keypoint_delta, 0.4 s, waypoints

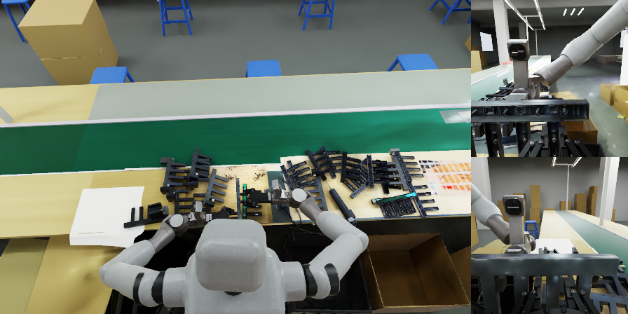R 0 1146 537, -100 -8 -3, -3 0 100, 28. L -12 1149 455, 99 -14 4, 4 0 -100, 14. Camera 1333, -2 83 55, 100 2 0

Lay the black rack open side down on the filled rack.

R498497501500502521500502475 L500500500499499513500499485
